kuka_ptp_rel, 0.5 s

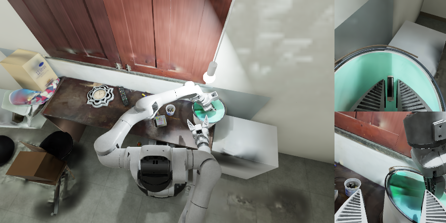R joints -155 17 3 -166 -29 -18 27, 361 -252 293, 93 2 -37, 14 -94 30, 119. L joints 6 -21 78 -52 -65 61 -8, 464 -386 255, 14 -55 -82, -97 -26 0, 23. Camera -200 -41 1403, 49 0 -87, 2 -100 1

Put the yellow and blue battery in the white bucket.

L: PTP_REL {A1 0.50, A2 1.93, A3 -1.71, A4 -3.11, A5 -1.37, A6 1.49, A7 2.94}
L: GRIP(49.7)
